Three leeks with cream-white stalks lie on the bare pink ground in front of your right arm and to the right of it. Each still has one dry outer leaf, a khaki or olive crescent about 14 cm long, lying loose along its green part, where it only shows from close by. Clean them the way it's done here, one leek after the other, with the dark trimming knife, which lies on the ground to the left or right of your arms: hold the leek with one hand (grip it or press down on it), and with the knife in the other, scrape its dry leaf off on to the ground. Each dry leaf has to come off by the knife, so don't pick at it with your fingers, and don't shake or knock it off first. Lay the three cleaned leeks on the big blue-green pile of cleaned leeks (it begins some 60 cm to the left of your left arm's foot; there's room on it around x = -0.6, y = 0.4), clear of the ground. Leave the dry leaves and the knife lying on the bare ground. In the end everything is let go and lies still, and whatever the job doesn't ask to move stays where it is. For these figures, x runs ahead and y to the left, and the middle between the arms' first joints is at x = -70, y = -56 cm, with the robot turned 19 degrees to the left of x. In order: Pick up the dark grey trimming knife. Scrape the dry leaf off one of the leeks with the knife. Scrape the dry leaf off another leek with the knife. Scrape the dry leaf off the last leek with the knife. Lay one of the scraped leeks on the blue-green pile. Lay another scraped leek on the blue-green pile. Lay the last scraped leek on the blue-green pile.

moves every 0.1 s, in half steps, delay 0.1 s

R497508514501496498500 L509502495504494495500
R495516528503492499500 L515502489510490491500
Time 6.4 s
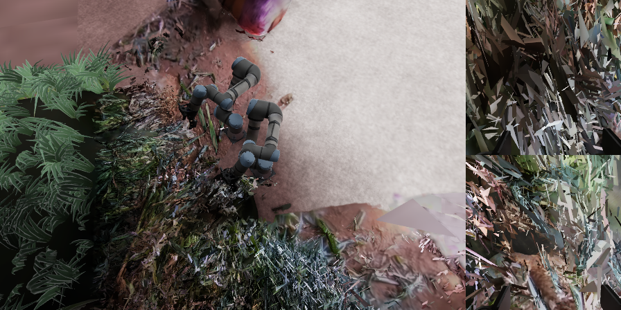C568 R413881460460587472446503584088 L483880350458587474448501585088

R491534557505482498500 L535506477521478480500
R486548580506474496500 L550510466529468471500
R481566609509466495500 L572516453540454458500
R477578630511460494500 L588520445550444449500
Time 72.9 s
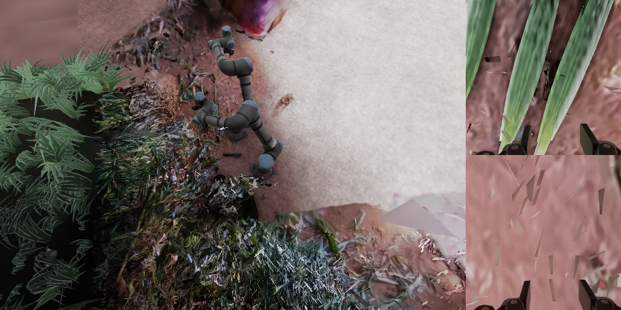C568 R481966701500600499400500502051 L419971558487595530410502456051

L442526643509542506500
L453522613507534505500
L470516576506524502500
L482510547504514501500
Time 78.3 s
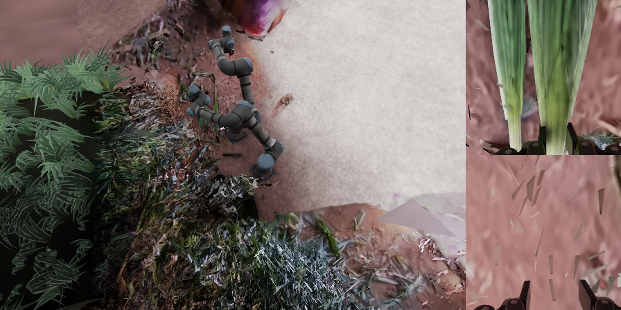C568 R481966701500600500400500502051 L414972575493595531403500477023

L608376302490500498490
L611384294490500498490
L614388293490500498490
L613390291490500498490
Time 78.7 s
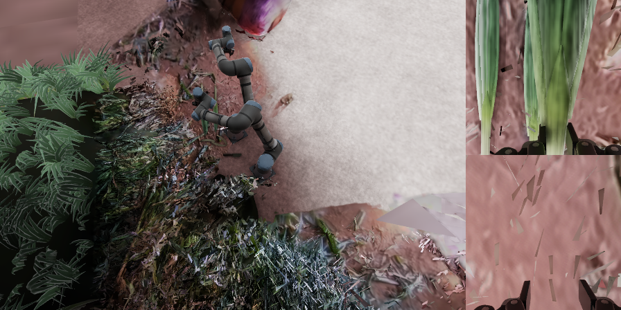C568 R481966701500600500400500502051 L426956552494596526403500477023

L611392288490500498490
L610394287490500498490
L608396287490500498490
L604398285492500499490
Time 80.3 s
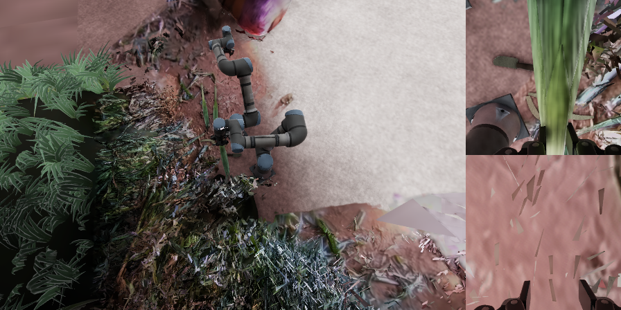C568 R481966701500600500400500502051 L473910444497599514403500477023

L588458261
L588464260
L588466260
L593470259
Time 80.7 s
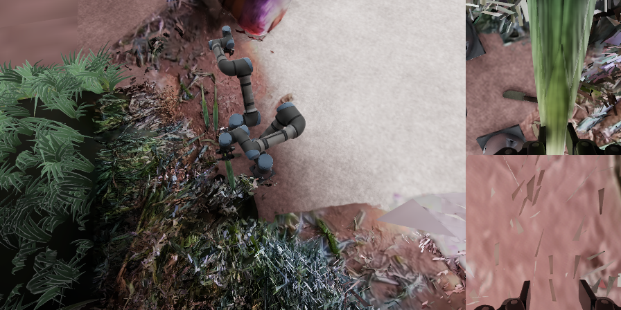C568 R481966701500600500400500502051 L483905415497599514403500477023

L595472260498500499490
L599476260494500498490
L603478259492500499490
L608480259490500498490
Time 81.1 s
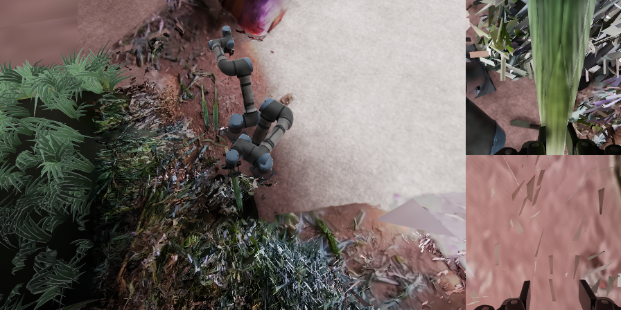C568 R481966701500600500400500502051 L494901386497599513403500477023

L610482260490500498490
L614486259488500497490
L618488261488500497490
L622492262486500497490
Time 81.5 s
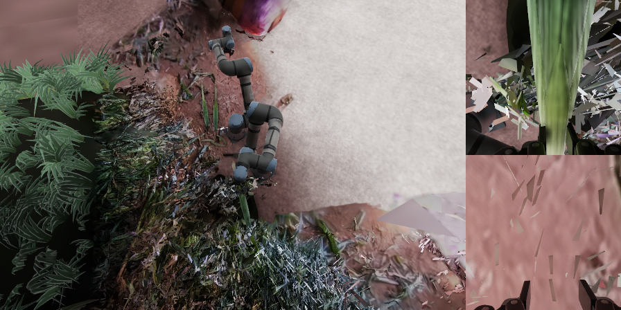C568 R481966701500600500400500502051 L507900358498600509403500477023

L625494264486500497490
L629498265486500497490
L633502266486500497490
L635506267486500497490
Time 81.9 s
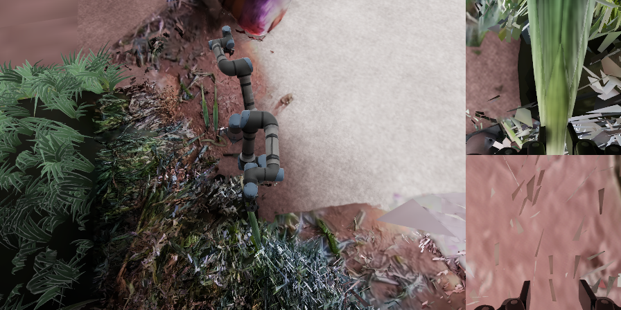C568 R481966701500600500400500502051 L521899330499600504403500477023

L638508269486500497490
L640512269486500497490
L643514273486500497490
L645516273484500496490
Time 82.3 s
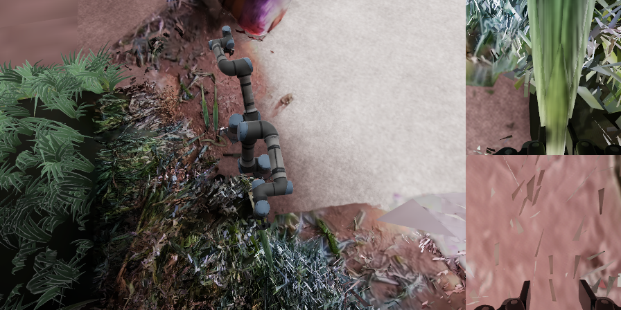C568 R481966701500600500400500502051 L537900302500600499403500478023

L644518275484500496490
L643524275484500496490
L639528273484500496490
L633536271484500496490
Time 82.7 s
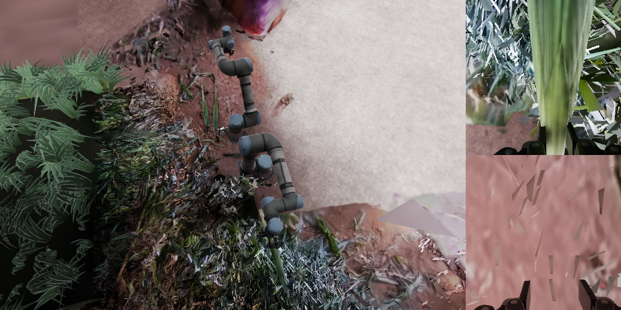C568 R481966701500600500400500502051 L553902276501600493403500478023

L628542269484500496490
L620552266486500497490
L612560265488500497490
L600564273488500497490
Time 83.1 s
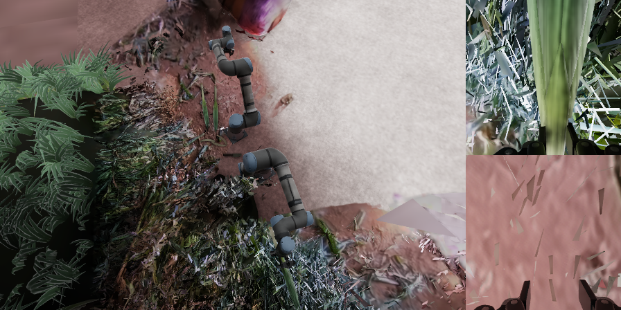C568 R481966701500600500400500502051 L568907248503599487403500478023

L590568282490500498490
L572562318491500496490
L558554349493500497490
L539540395
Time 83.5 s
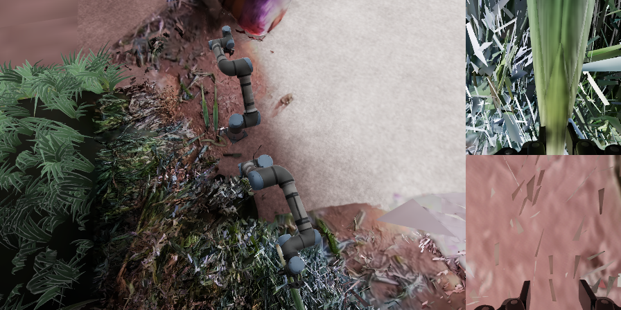C568 R481966701500600500400500502051 L579915223504599483403500478023

L526526435
L515514463
L510506480
L507502488
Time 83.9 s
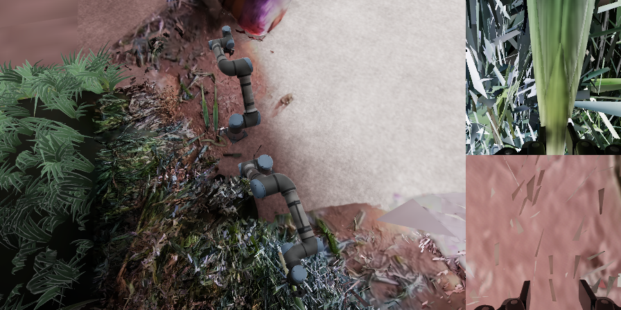C568 R481966701500600500400500502051 L582918214504598482403500478023

L505500493
L504500495
hold
hold
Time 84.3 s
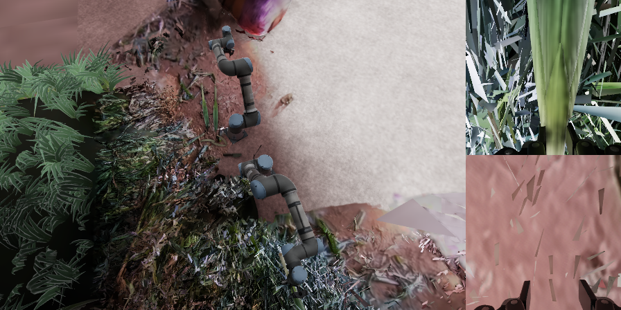C568 R481966701500600500400500502051 L583919212504598482403500478023

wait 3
L501518492
L503536482
L507564466
L509586454
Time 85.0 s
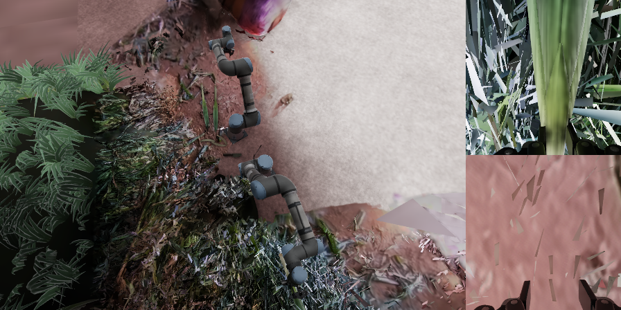C568 R481966701500600500400500502051 L584920211505598481403500478023

L508590454
L507586455
L504576463
L504568469502500501490
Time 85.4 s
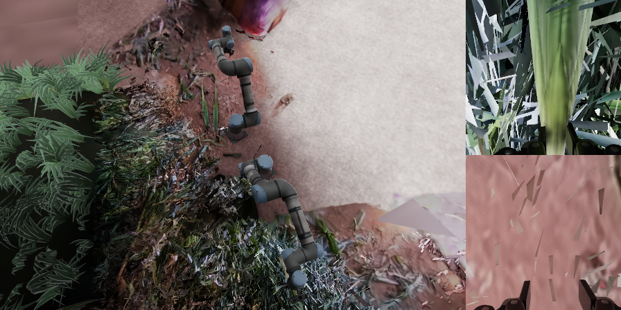C568 R481966701500600500400500502051 L585930206505598482403500478023

L502558477
L501550481
L501536487502500501529
L499524491502500501529
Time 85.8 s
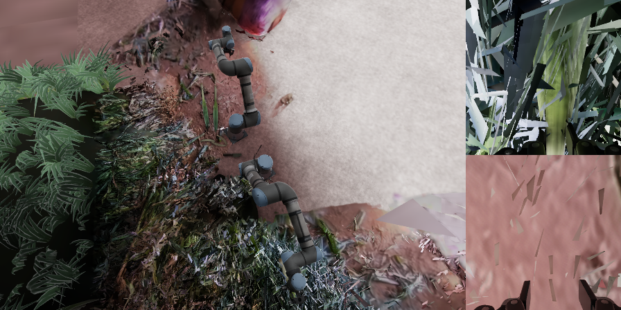C568 R481966701500600500400500502051 L586938203504598482403500478023

L498514495502500501529
L497506497500500500529
L496504499500500500526
L496504500500500500508
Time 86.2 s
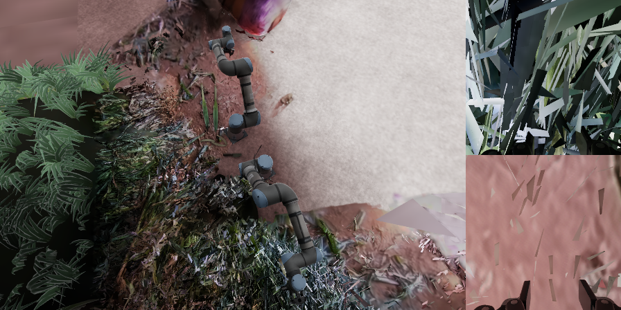C568 R481966701500600500400500502051 L586939202504598482403500477047

L496502500
L497502501
hold
hold
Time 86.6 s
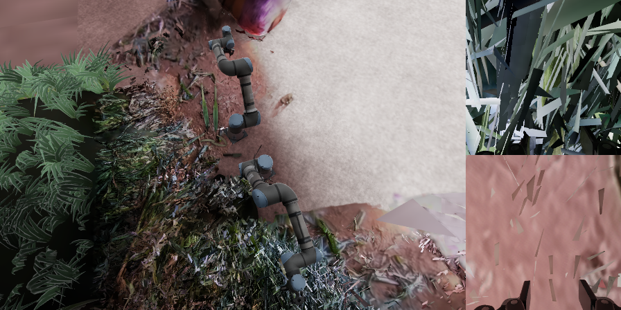C568 R481966701500600500400500502051 L585940202504598482403500477051

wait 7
L500474506
L497448514
L490408537
L484372558
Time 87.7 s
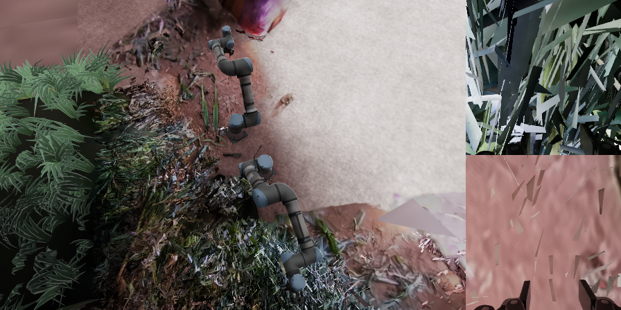C568 R481966701500600500400500502051 L585938203504598482403500477051

L466370607502500501500
L450378648504500501500
L432406688506500502500
L420428714507500503500
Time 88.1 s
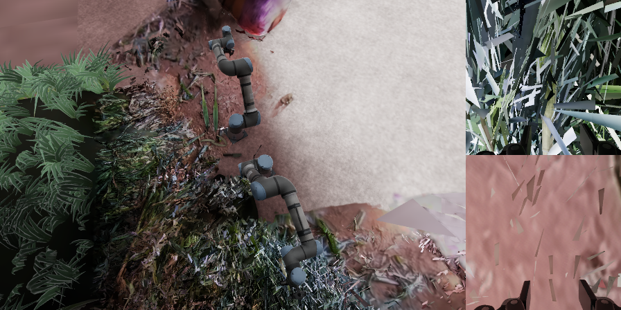C568 R481966701500600500400500502051 L582922214504598483403500478051

L407448726507500503500
L396460730507500503500
L386468730509500504500
L379472730510500502500
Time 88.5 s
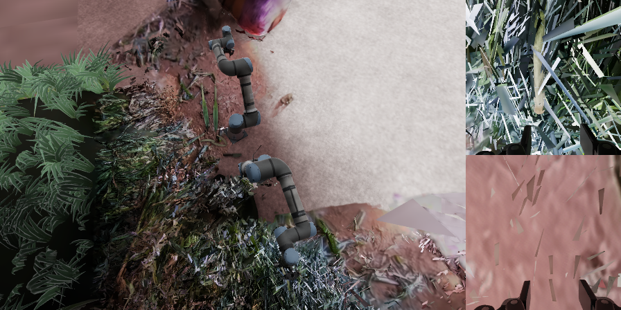C568 R481966701500600500400500502051 L571914240503599486403500477051

L372476727512500503500
L366480726512500503500
L361482722512500503500
L357482721514500503500
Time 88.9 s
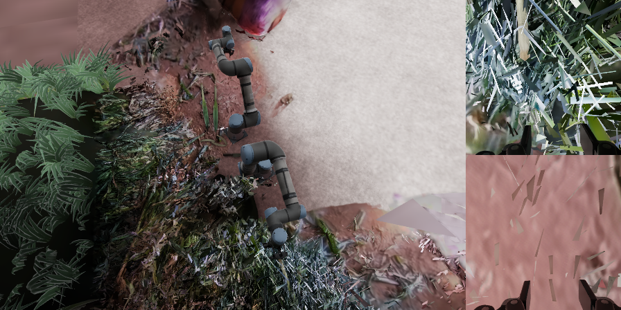C568 R481966701500600500400500502051 L556910267502599490403500477051

L356484718514500503500
L358486719514500503500
L361490722514500503500
L364492724514500503500
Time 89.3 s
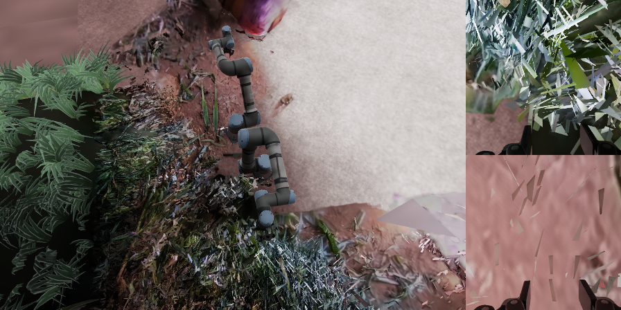C568 R481966701500600500400500502051 L539908293501600495403500477051

L369496728514500503500
L373498729512500503500
L379500732512500503500
L382502733512500503500
